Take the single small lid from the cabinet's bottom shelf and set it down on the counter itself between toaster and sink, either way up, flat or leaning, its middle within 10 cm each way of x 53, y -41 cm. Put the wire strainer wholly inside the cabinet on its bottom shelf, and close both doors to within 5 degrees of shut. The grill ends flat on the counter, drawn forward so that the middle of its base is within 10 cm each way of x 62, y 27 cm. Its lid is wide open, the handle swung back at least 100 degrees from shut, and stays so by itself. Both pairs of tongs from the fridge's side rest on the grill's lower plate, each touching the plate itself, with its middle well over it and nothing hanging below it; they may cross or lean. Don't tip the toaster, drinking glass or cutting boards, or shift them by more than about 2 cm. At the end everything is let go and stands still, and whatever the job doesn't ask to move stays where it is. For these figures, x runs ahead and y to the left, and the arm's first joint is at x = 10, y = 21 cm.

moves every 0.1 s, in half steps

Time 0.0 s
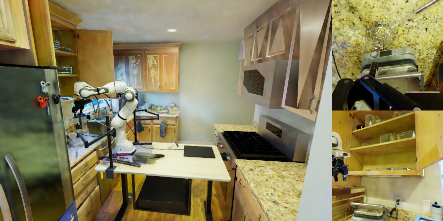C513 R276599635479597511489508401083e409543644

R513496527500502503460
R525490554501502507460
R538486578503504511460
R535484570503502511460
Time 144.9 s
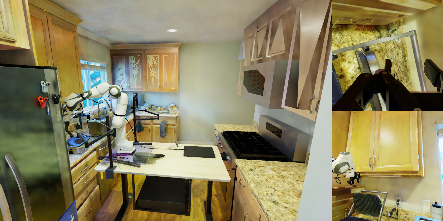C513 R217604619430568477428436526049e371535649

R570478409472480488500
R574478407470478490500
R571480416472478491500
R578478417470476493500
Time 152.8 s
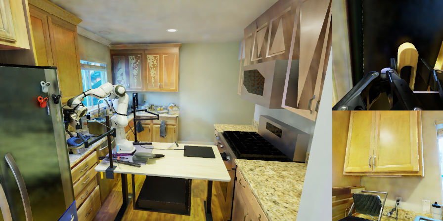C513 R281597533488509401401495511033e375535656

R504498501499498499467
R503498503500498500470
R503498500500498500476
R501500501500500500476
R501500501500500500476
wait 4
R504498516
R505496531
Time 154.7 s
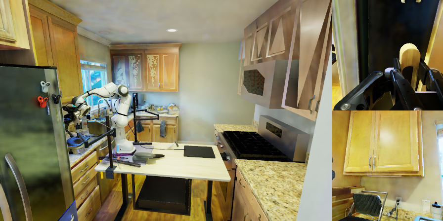C513 R283594544488508401401495512025e382536663

R504494524
R504492524
R503492525
R503494520
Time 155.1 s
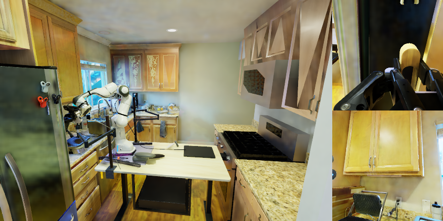C513 R283593547488509401401496511025e384537664

R503496514
R501498510
R500498506
R500498506
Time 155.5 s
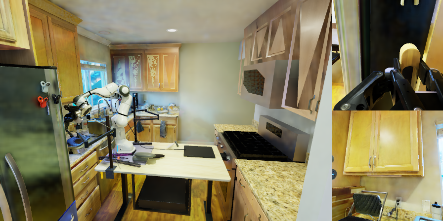C513 R283593548488509401401495511025e384537665

R499498504
hold
hold
hold
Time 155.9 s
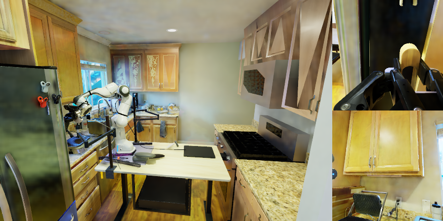C513 R283593549488509401401495511025e385537665

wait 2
R504508527506500500490
R505516557514500500490
R506522581518500499490
R502532591527502499490
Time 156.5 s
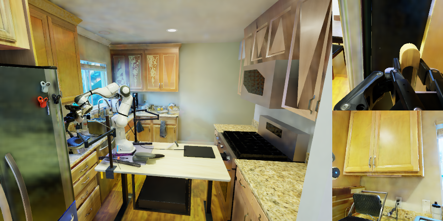C513 R284596556490516402401495509025e388538667

R502542591534504497490
R501538569530504499490
R492548564535506499490
R487558561540506500490
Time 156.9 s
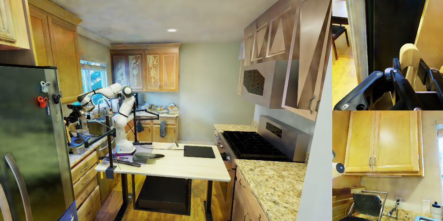C513 R285602567491532406400495507025e394539670

R484552549534506500490
R478554552537506500490
R474560556538506499490
R474554551535506499490
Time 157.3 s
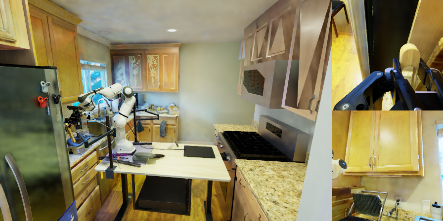C513 R284611576492549413400496507025e395539668

R467556552537506500490
R463562556537504500490
R460560553537504500490
R453562555537502500490
